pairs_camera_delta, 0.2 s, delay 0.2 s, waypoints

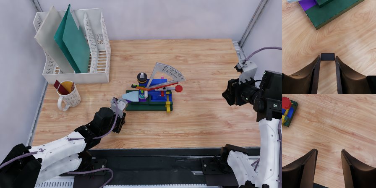R 352 -7 802, -26 -36 90, 93 -33 14, 40. L -92 120 958, 46 -30 83, 84 46 -30, 21. Camera 920, -1 -53 -85

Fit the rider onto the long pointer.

R: position x=+0 y=+1 z=+1 rotation rx=-0.3 ry=-0.4 rz=-0.5 grip=+1 | L: position x=+3 y=-22 z=-33 rotation rx=+0.0 ry=-0.1 rz=+0.0 grip=-21
